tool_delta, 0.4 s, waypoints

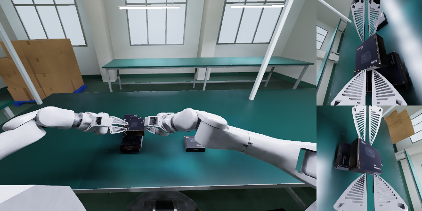R -58 439 546, -51 57 64, 5 -72 69, 17. L -184 445 548, 58 59 56, -5 71 -70, 14. Base. Camera 599, -1 50 87, 100 1 0

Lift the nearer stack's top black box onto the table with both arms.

R453514483499499501501 L533490539500503502501 B499500500
